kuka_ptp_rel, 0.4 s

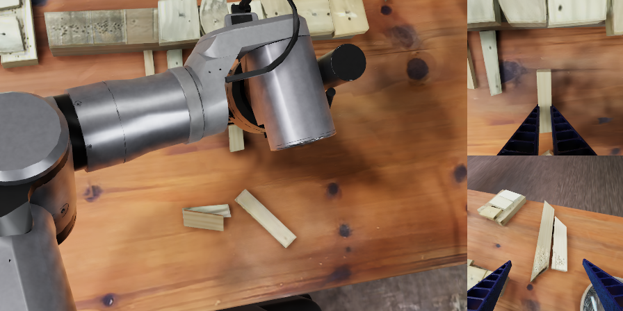R joints -22 -39 -9 -104 -46 68 -97, 533 -321 189, 76 21 -61, 27 -96 1, 103. L joints -73 26 -75 -89 59 79 10, 353 -4 33, 17 -1 -99, -4 -100 1, 17. Camera 186 162 844, 12 -18 -98, -15 -97 16

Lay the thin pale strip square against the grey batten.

L: PTP_REL {A1 -1.46, A2 -2.95, A3 1.31, A4 10.94, A5 4.74, A6 -1.32, A7 8.27}
L: GRIP(0.0)
